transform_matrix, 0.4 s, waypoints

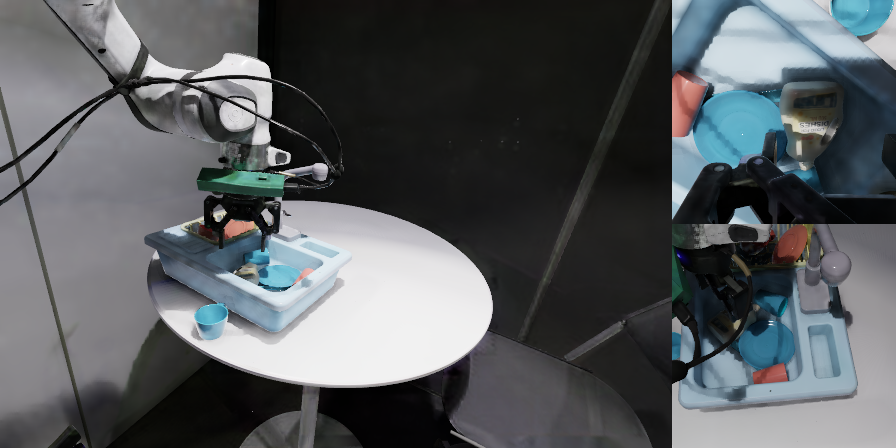R 609 78 129, -1 1 -100, -60 80 1, 76. Camera 177 -363 450, 81 44 -38, 52 -85 12
matrix: -0.799 -0.601 -0.014 0.609 -0.601 0.799 0.006 0.078 0.008 0.013 -1.000 0.129; gripper: 0.076

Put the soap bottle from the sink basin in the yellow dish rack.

matrix: -0.790 -0.613 -0.003 0.618 -0.613 0.790 -0.002 0.072 0.003 0.000 -1.000 0.130
